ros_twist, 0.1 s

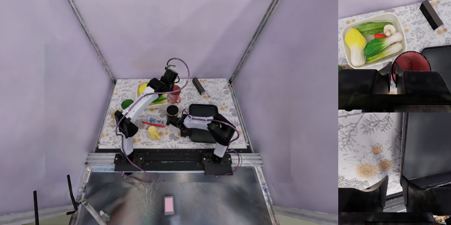R 171 -115 24, 22 -26 -94, -6 -96 26, 34. L 410 25 295, 78 -11 -62, -17 -98 -4, 8. Camera -181 11 972, 51 1 -86, 1 -100 -1

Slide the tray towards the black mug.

right_twist: {linear: {x: 0.002, y: 0.003, z: 0.129}, angular: {x: 0.00, y: 0.00, z: 0.00}}
right_gripper: {position: 0.034}
left_twist: {linear: {x: 0.000, y: 0.000, z: 0.000}, angular: {x: 0.00, y: 0.00, z: 0.00}}
left_gripper: {position: 0.001}
